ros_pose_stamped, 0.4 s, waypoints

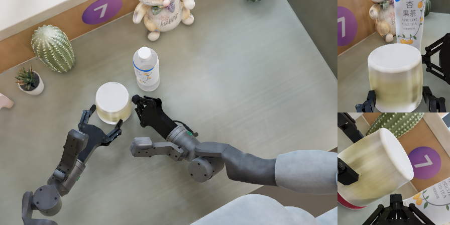R 453 -11 65, 94 31 -14, 30 -57 77, 0. L 445 75 60, 54 -81 -22, -83 -56 0, 72. Camera 146 47 1149, 21 -11 -97, -45 -89 0
right_pose: {position: {x: 0.4528, y: -0.0114, z: 0.0648}, orientation: {x: 0.624, y: 0.428, z: 0.627, w: 0.184}}
right_gripper: {position: 0.0000}
left_pose: {position: {x: 0.4453, y: 0.0755, z: 0.0604}, orientation: {x: 0.690, y: -0.367, z: 0.550, w: 0.294}}
left_gripper: {position: 0.0724}

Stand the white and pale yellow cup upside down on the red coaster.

right_pose: {position: {x: 0.4565, y: -0.0016, z: 0.0684}, orientation: {x: 0.618, y: 0.425, z: 0.638, w: 0.175}}
left_pose: {position: {x: 0.4415, y: 0.0614, z: 0.0602}, orientation: {x: 0.679, y: -0.377, z: 0.551, w: 0.307}}
left_gripper: {position: 0.0723}
